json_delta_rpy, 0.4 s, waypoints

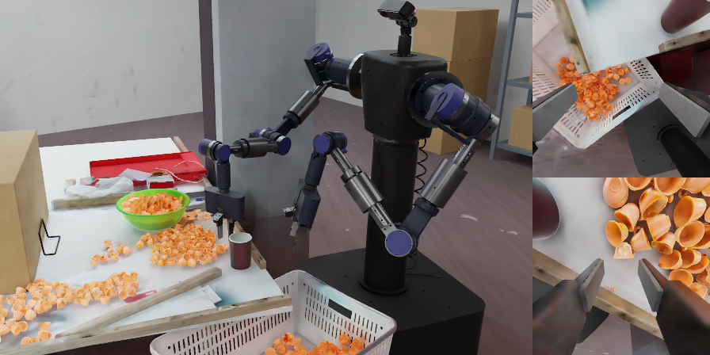R 557 -85 52, 0 1 -100, 58 -82 -1, 38. L 427 228 165, 23 -7 -97, -27 -96 1, 90. Camera 1027 1612 913, -32 -88 -34, -94 34 0

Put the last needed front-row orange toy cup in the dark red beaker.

{"right": {"position": {"x": 1.8, "y": -2.5, "z": -30.7}, "rotation": {"roll": -0.2, "pitch": 0.1, "yaw": 1.6}, "grip": 0.45}, "left": {"position": {"x": 0.2, "y": 0.0, "z": 0.1}, "rotation": {"roll": 0.0, "pitch": -0.1, "yaw": 0.1}}}
